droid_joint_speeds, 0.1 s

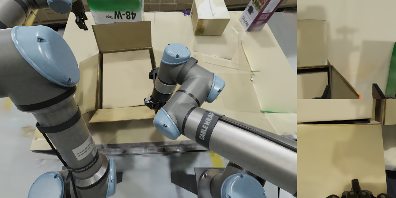R joints -39 -85 -125 -61 103 43, 309 -41 285, -17 13 -98, 12 -98 -16, 0. L joints -77 -122 -71 -64 88 -85, 778 342 360, 24 3 -97, 96 13 24, 64. Camera 64 -4 900, 44 0 -90, 1 -100 1

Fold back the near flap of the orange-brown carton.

[0.12, 0.00, -0.14, 0.16, -0.06, 0.14, 1.00, -0.06, -0.01, 0.02, -0.01, 0.01, -0.06, 0.27]
